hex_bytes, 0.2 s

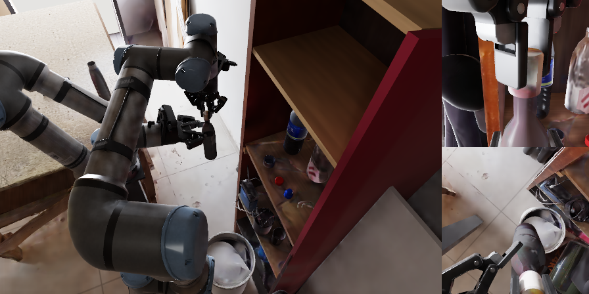R -49 716 676, 0 100 1, 92 0 -40, 22. L -48 789 674, 90 26 34, 35 0 -94, 43. Camera 1194, 0 80 60, 100 0 0

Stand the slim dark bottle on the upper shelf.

7FB7F87F980280180AFF9800800800800800800F58
